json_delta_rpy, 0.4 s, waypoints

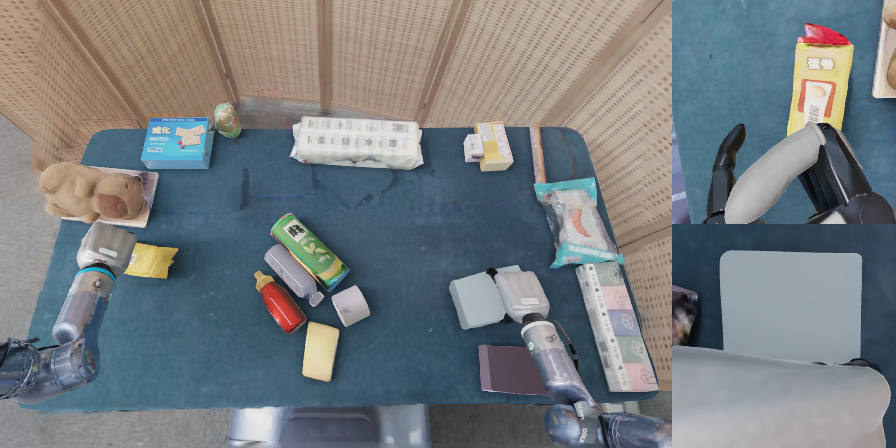R 378 -366 34, -6 25 -97, 97 26 0, 89, tips -33 81 128, -50 157 131, -43 84 83, -61 79 76, -73 80 61. L 400 451 137, -16 26 -95, 98 -3 -17, 84, tips 20 81 133, 32 154 141, 29 76 82, 46 81 73, 59 83 56. Camera 226 -9 858, 36 1 -93, 3 -100 0

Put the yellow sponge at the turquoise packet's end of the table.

{"right": {"position": {"x": -1.7, "y": 3.4, "z": 61.4}, "rotation": {"roll": -0.3, "pitch": 0.2, "yaw": 2.5}, "grip": 0.99, "index": {"index_x": 0.0, "index_y": -0.6, "index_z": 0.2}}, "left": {"position": {"x": 0.0, "y": -0.1, "z": 0.0}, "rotation": {"roll": -0.1, "pitch": 0.1, "yaw": 0.0}, "grip": 0.89, "thumb": {"thumb_x": -0.2, "thumb_y": 0.8, "thumb_z": -0.6}, "index": {"index_x": 0.0, "index_y": -0.2, "index_z": 0.0}}}
